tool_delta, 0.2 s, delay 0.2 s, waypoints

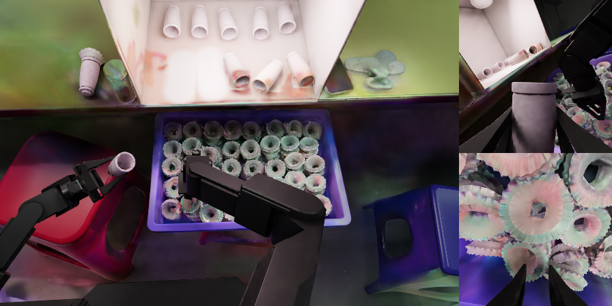R -73 936 292, -7 98 -16, 99 8 6, 24. L -258 763 316, 86 -12 49, 49 41 -76, 46. Camera 750, 3 91 42, 100 -3 0

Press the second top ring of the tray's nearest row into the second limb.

R494500518501499499501 L500500500500500499455
